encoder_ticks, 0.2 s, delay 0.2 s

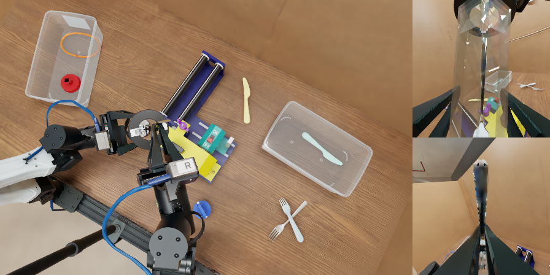R joints 25 57 60 11 -17 22, 307 -61 488, 73 65 21, 68 -67 -29, 9. L joints -25 72 25 62 28 12, 307 21 293, 59 -79 18, -74 -61 -27, 65. Camera 271 -180 959, 14 8 -99, 49 -87 0
2333,2697,2734,2178,1851,2296,9,1768,2870,2337,2755,2369,2179,65

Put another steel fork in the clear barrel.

2372,2681,2671,2250,1912,2273,0,1768,2870,2337,2755,2369,2179,24
